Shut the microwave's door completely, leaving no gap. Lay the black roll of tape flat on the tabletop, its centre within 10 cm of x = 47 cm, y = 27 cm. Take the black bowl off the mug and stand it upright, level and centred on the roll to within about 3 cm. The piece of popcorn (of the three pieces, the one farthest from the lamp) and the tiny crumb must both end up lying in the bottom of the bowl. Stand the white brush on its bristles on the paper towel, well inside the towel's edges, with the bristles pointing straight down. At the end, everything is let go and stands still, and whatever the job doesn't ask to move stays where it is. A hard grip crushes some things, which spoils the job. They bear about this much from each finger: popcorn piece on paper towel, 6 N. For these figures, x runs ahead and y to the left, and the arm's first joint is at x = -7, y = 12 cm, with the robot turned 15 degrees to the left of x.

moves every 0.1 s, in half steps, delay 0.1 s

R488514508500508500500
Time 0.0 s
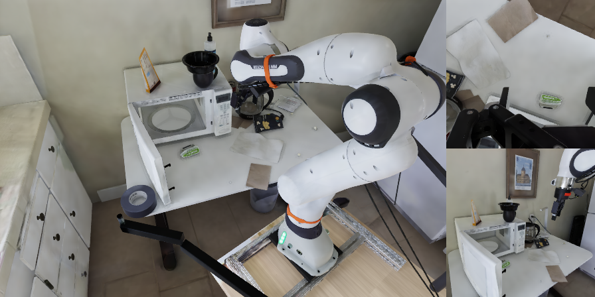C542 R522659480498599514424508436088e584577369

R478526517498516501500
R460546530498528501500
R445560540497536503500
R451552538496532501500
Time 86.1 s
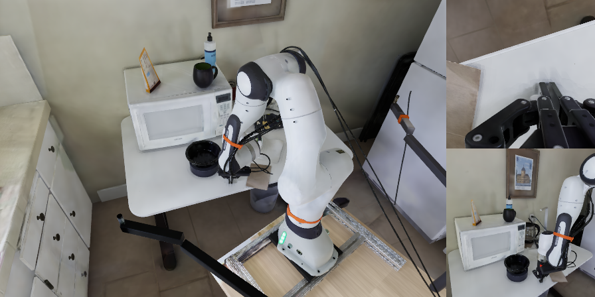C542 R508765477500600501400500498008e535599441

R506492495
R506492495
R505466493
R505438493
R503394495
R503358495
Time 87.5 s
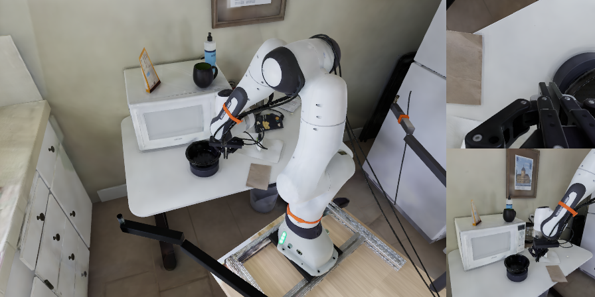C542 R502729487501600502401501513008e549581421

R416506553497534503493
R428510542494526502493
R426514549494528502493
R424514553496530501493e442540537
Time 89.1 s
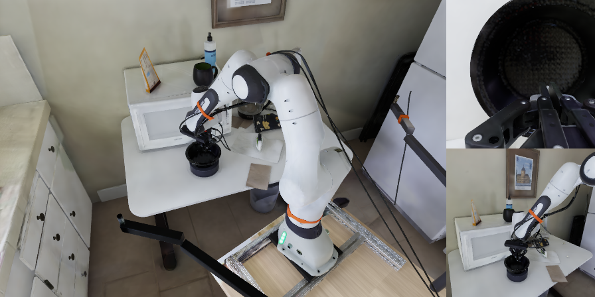C542 R477742510502600500416502553008e531600439

R476532500
R477530501
R479528500
R479528500
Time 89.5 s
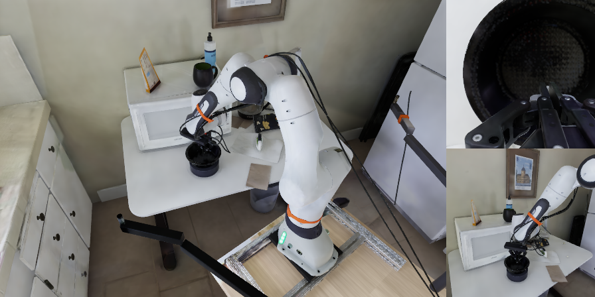C542 R476745510502600500416501554008e530602440

R479526500
R479522500
R479516500
R479510500
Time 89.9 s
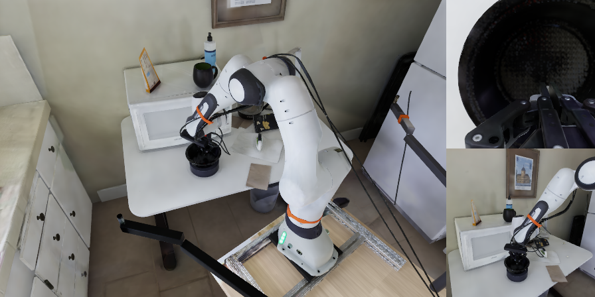C542 R476748510502600500416501554008e529604441

R479506500
R480506499
R483506499
R487506498
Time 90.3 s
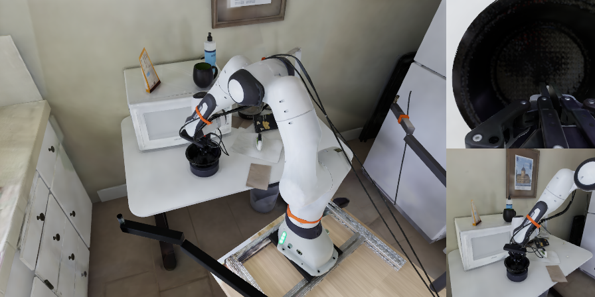C542 R475748510500600500417500555008e528604441

R494504500
hold
hold
hold
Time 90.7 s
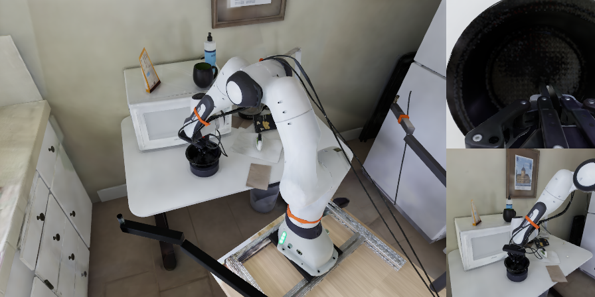C542 R473749510500600501416499555008e527605441

hold
hold
hold
R500498497499500498523
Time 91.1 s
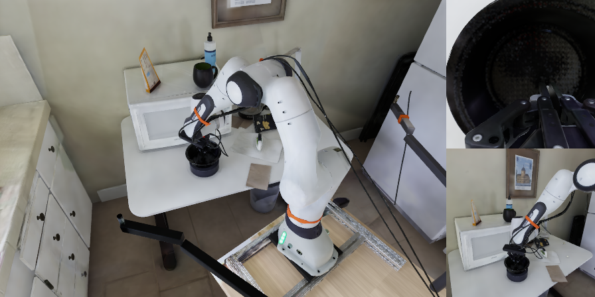C542 R474749510500600501416499554008e527605441

R500498497499500498523
R500498497499500498521
R500498497499500498511
hold
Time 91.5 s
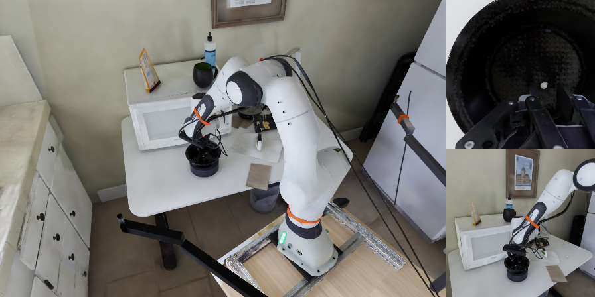C542 R474749510500600501416499554030e527605441

hold
hold
hold
hold
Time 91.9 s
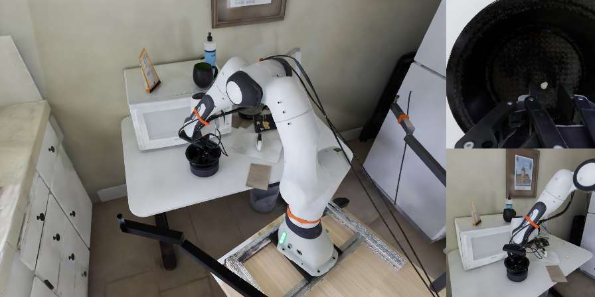C542 R474749510500600500416500554030e527605441

hold
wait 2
R501472502
R501444502
R521408503
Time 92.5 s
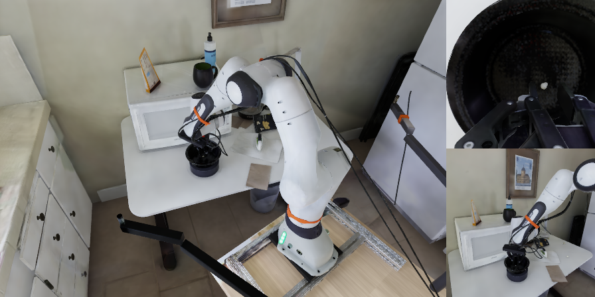C542 R473748510500600500416500554030e527604440

R542380503501504502500
R573396505501506502500
R600424502500508500500
R616456499500510500500
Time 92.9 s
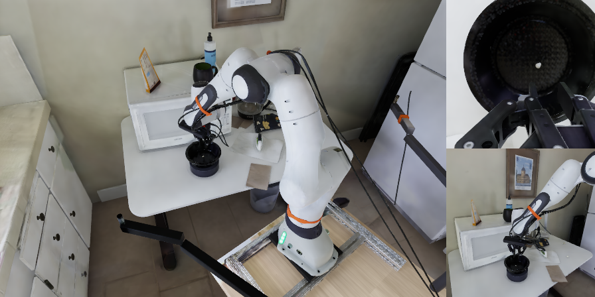C542 R477735513500600501417500556030e532598437

R591480492500506500500
R587492493498506501500
R585494494500506503500
R594494500501508504500
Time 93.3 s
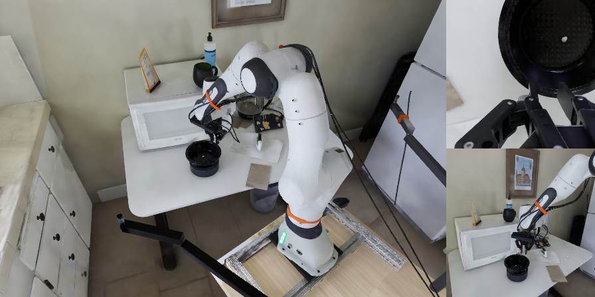C542 R490731514502600500420502560030e538593435

R575494501503506503500
R579492502504508505500
R582492502504508505500
R593492503504508505500
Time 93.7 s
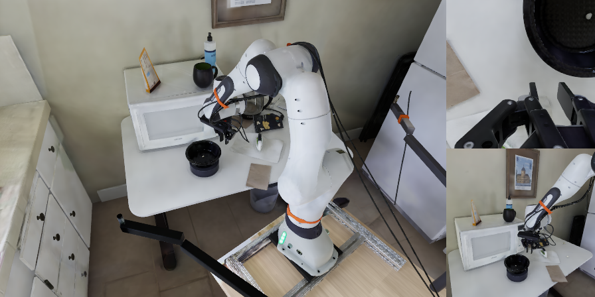C542 R502732515502600499422503563030e542591435

R576492502502506506500
R578492504502506506500
R581492504504508505500
R590492506504508505500
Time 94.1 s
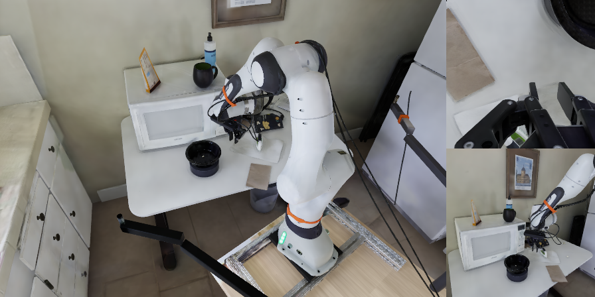C542 R514731516502600498425503566030e546589435

R572492503504506505500
R576492502505508506500
R579492502505508506500
R591492503504508505500
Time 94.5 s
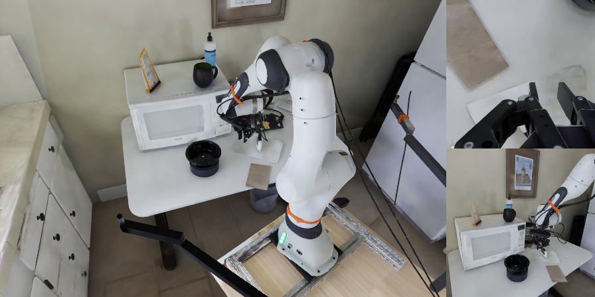C542 R525731518502600498428503569030e549588435

R574492502504506505500
R576492505505508503500
R579492505505508503500
R589494507505508503500
